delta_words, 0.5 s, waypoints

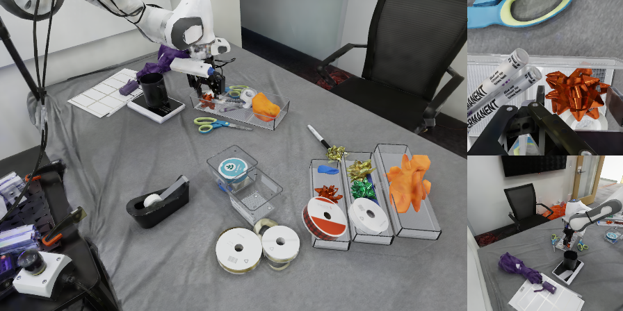R -128 584 949, -1 100 1, -87 -1 49, 67. Camera 619, -4 67 74, 100 6 0

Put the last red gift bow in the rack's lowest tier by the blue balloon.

R down 12 tipaway 0
